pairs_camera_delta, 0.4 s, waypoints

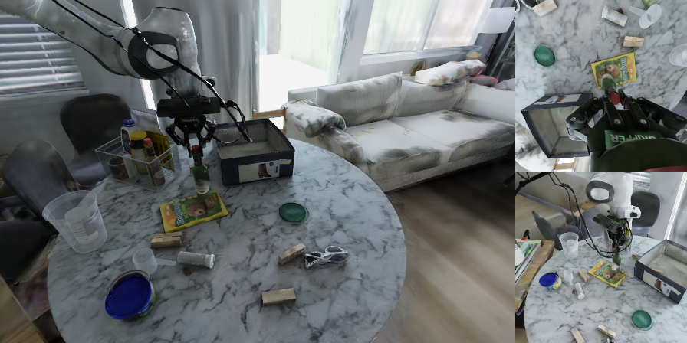R -176 -55 720, 2 84 55, -99 11 -13, 28. Camera 561, 0 -83 -56

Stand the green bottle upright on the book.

position x=+6 y=+5 z=+7 rotation rx=+0.8 ry=-1.5 rz=+0.5 grip=-28
